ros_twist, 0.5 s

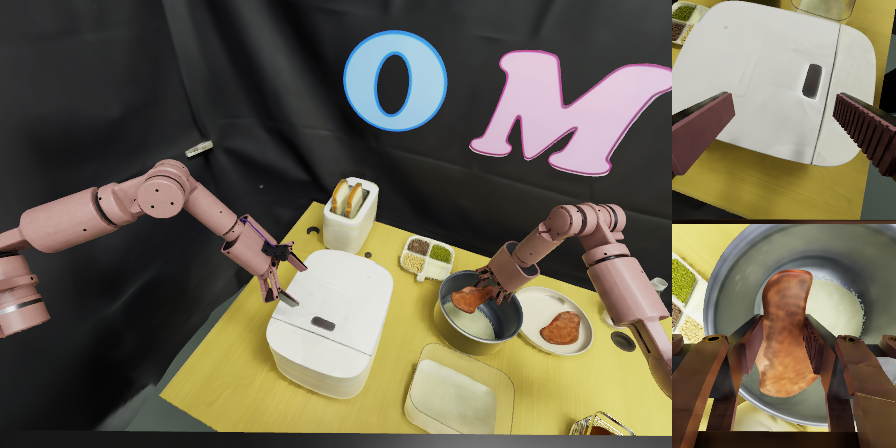R 522 -384 121, 17 6 -98, -93 -33 -18, 34. L 442 75 263, -7 -57 -82, -99 12 1, 80. Base. Camera 60 -1 841, 70 0 -71, 1 -100 0

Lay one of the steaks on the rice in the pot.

right_twist: {linear: {x: 0.006, y: 0.001, z: -0.060}, angular: {x: 0.00, y: 0.01, z: 0.00}}
right_gripper: {position: 0.000}
left_twist: {linear: {x: 0.000, y: 0.000, z: 0.000}, angular: {x: 0.00, y: 0.00, z: 0.00}}
left_gripper: {position: 0.081}
cmd_vel: {linear: {x: 0.000, y: 0.000}, angular: {z: 0.000}}
